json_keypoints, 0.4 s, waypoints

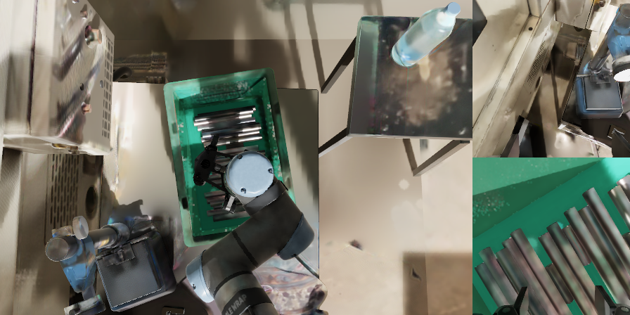R 623 -242 57, 3 9 -100, 75 -66 -4, 68. L 363 225 427, 47 0 -88, 0 -100 0, 88. Camera 572 -242 1020, 11 -2 -99, -34 -94 -2
{"right": {"points": [620.0, -252.4, 176.1, 590.3, -212.8, 58.4, 656.0, -270.6, 54.9]}, "left": {"points": [306.0, 225.1, 532.7, 362.7, 171.0, 427.0, 362.8, 278.6, 426.8]}}

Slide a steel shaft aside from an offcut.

{"right": {"points": [625.7, -240.9, 162.3, 634.8, -198.8, 41.8, 662.1, -282.6, 47.0]}}
